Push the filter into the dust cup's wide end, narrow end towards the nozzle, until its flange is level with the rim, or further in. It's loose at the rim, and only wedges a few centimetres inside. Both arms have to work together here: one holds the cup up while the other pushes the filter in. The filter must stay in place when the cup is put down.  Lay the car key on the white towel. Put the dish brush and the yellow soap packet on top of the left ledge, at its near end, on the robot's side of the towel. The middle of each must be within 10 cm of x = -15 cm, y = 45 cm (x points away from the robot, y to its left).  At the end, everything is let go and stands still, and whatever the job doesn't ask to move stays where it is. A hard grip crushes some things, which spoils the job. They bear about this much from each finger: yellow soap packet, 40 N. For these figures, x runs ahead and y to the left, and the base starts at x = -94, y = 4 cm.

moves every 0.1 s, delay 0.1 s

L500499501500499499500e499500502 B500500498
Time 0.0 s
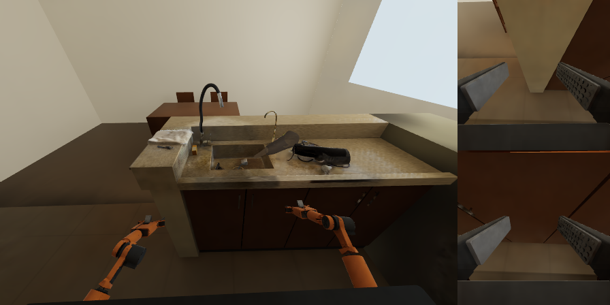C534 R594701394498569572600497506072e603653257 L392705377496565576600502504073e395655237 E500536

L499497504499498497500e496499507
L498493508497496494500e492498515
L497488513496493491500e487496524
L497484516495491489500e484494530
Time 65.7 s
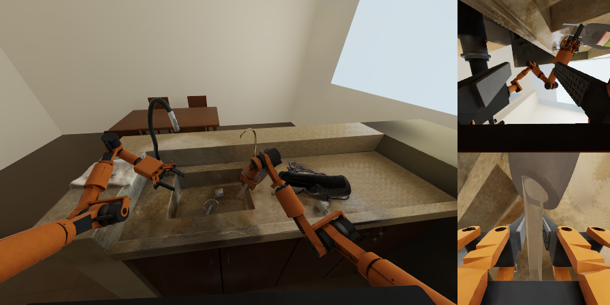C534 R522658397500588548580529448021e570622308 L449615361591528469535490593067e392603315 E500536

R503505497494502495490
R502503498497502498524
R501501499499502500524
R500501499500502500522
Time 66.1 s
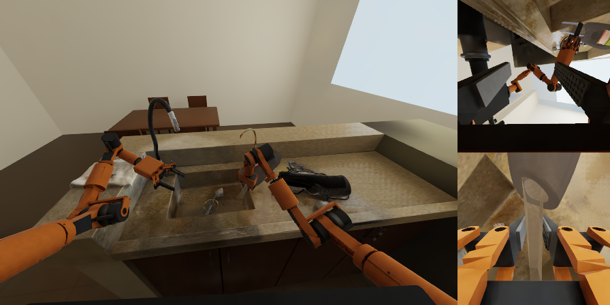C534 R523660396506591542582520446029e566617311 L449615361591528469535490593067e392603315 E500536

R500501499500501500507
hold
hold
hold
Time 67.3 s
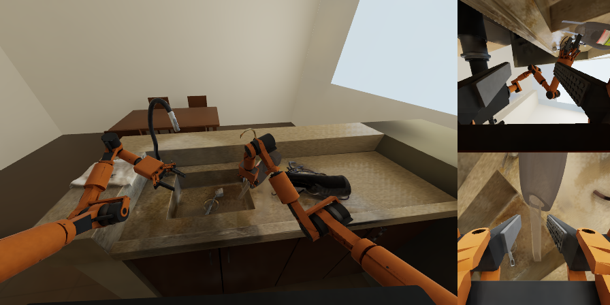C534 R523647393507591542581519444042e565613314 L449615361591528469535490593067e392603315 E500536

R499489497
R500497500
hold
hold
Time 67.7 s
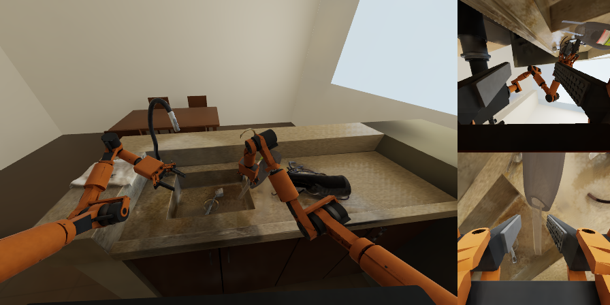C534 R523643392507591542581520445042e563612314 L449615361591528469535490593067e392603315 E500536

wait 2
L501504501501499502500e501502499
L504517504504499505500e502504498
L508535507508501510500e502505498
L509553510512502515500e504506498
L508565513517504519500e506509496
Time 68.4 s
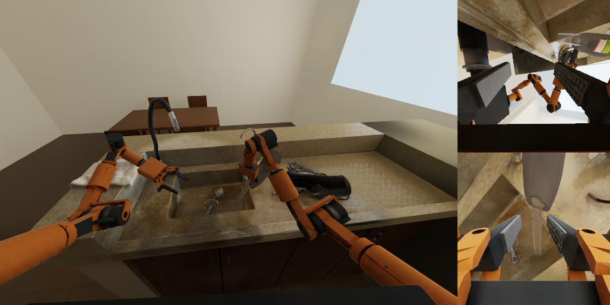C534 R523643392507591542581520445042e563612314 L451625364587540471537486592067e393605315 E500536

L505574515522508522500e507511495
L501578518526512524500e509513495
L497576522530516525500e510514493
L497570525532522524500e511515493
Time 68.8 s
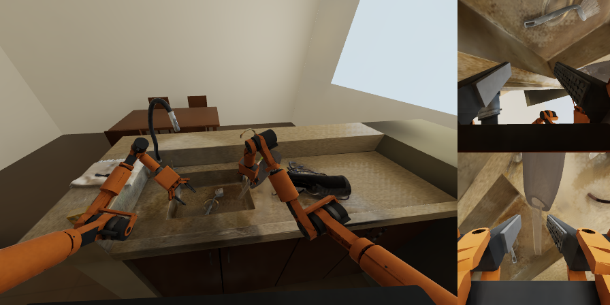C534 R523643392507591542581520445042e563612314 L452656372564575481556472578067e396609313 E500536

L500559528533527523500e512514493
L505546530534530522500e513515492
L514533530533532520500e513515491
L524521527530533518500e513513492
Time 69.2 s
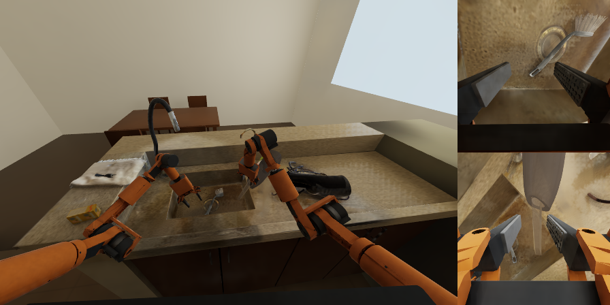C534 R523643392507591542581520445042e563612314 L452679384529595506590470531067e401615310 E500536

L531511522527533516500e512511493
L535504516524530513500e510510492
L534500511519525509500e508509493
L529498506514519506500e507507495
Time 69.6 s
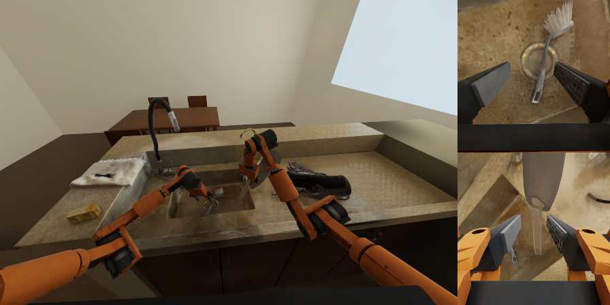C534 R523643392507591542581520445042e563612314 L464683394516593532597491478067e406620308 E500536

L518498502508510504500e504504497
L507499500503504502500e502502499
hold
hold
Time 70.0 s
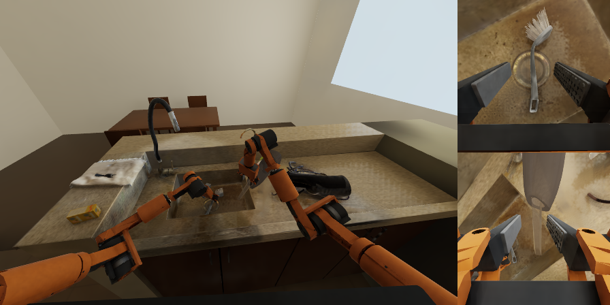C534 R523643392507591542581520445042e563612314 L470682395516591539593499464067e408621306 E500536

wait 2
L501509503500500500488
L503518505500500500488
L504520506500500500480
L504519506500500500489
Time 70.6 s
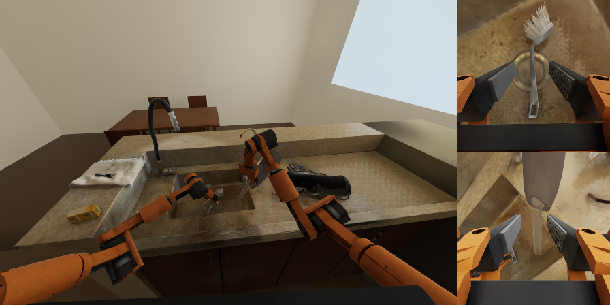C534 R523643392507591542581520445042e563612314 L472686397516591539593499464052e409622306 E500536

L503515506500500500493
L503512505
L503511505
L502511505
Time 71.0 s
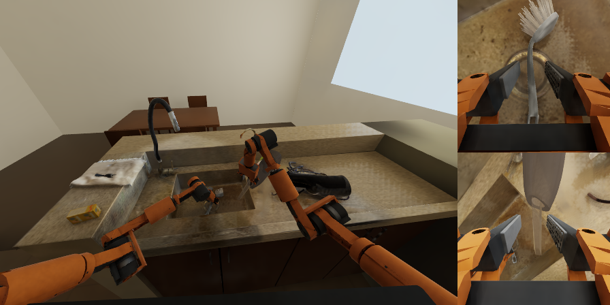C534 R523643392507591542581520445042e563612314 L473693399516591539593499464041e412622306 E500536

L501506503500500500460
L500501501500500500460
L500499501500500500471
L500500500500500500489
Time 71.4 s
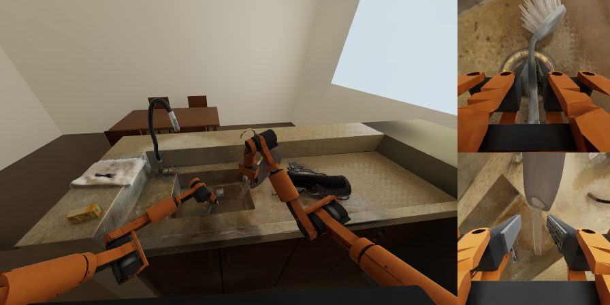C534 R523643392507591542581520445042e563612314 L473696400516591539593499464012e413621306 E500536

L500500500500500500489
L500500500500500500489
L500491500
L500482500
L500479501
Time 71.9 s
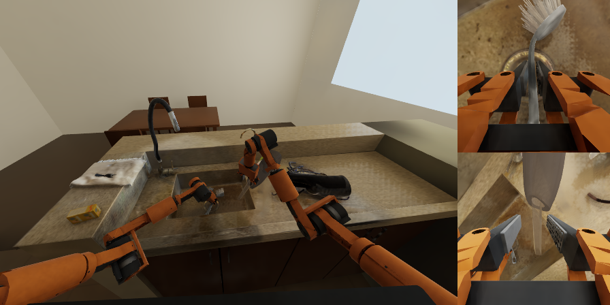C534 R523643392507591542581520445042e563612314 L474694400516591539593499464012e413621307 E500536

L500479500
L500488500
L500497500
L500500500
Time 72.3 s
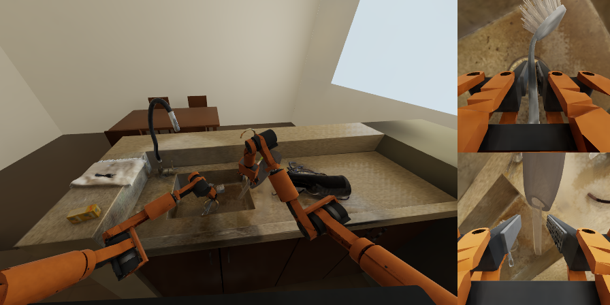C534 R523643392507591542581520445042e563612314 L474687400516591539593499463012e412619308 E500536

hold
L494497501e496500500
L478489504497497499490e488496503
L458476507495493499490e480490508
L442461509493491499490e471485511
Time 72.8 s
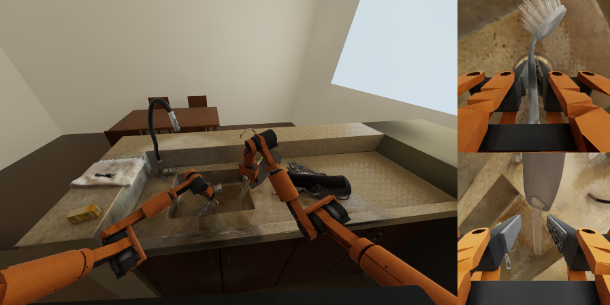C534 R523643392507591542581520445042e563612314 L467684400516592536594497467012e409618309 E500536

L430448506492491497490e464479513
L424433502492492495490e457475513
L421420495492494494490e454470512
L421409487494496493490e453466510
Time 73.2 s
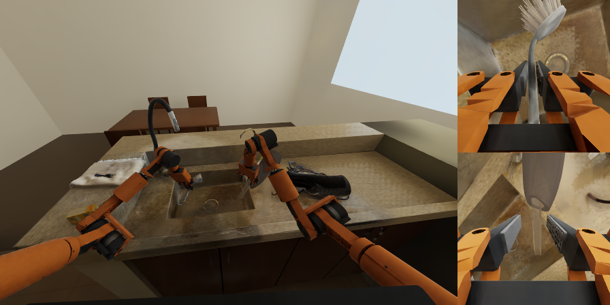C534 R523643392507591542581520445042e563612314 L438660400517595527597488479012e393609313 E500536

L422404477496499493490e452465506
L425403469499502494490e453464502
L430406462502504495490e456464499
L436416457503505497490e460467496
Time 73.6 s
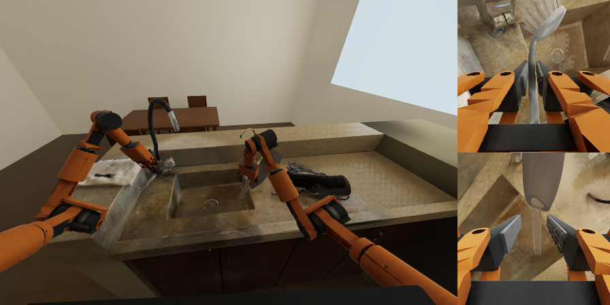C534 R523643392507591542581520445042e563612314 L407621388526594523595478479012e374595314 E500536

L444429457504505499490e466470494
L454444461505505500490e473476493
L465461470504504501490e480483494
L479478482503502501490e488489496
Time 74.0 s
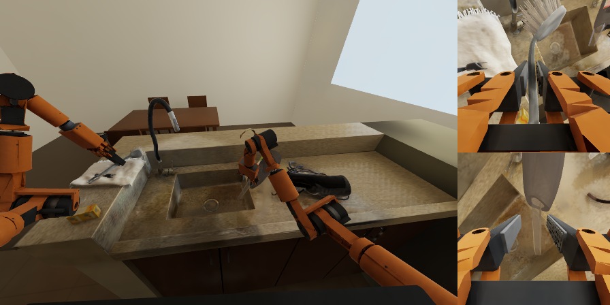C534 R523643392507591542581520445042e563612314 L385594370529592526593479471012e361584312 E500536

L492491493e495496498
L499498498
hold
hold
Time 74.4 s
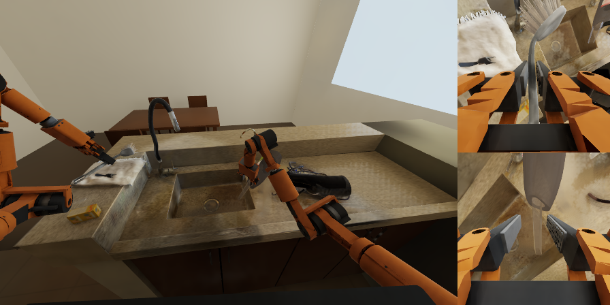C534 R523643392507591542581520445042e563612314 L382590367529592527593480469012e358583310 E500536

hold
L495505499500501500490e497505497
L484519494502503499490e489518487
L469535487504504499490e480535473
L455546478505504502490e474544460
L448548471506505504490e471544451
